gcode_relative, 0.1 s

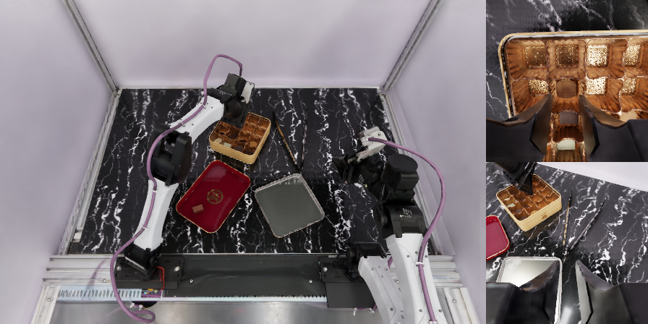R 248 -238 247, 88 41 -25, 43 -90 0, 22. L 513 51 66, 51 -23 -83, -41 -91 0, 32. Camera -186 22 938, 52 0 -86, 1 -100 0

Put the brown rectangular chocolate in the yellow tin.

T1 G91 G1 X0.0 Y0.0 Z0.0 A0.0 B0.0 C0.0 S21.7
T2 G91 G1 X-0.2 Y-0.4 Z6.6 A0.0 B0.0 C0.0 S31.2
